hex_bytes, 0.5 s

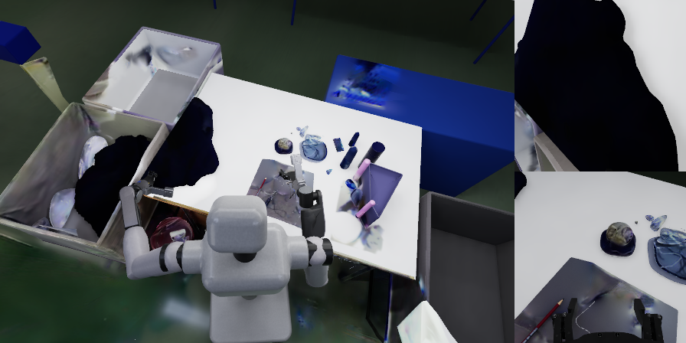R 178 1195 657, -16 59 79, 98 2 18, 70. L -519 1298 679, 7 67 74, -22 73 -64, 0. Camera 1363, 1 88 48, 100 -2 0

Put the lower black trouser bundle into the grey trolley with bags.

8008008008008008000005A16CA9FE76E7A2954FE5
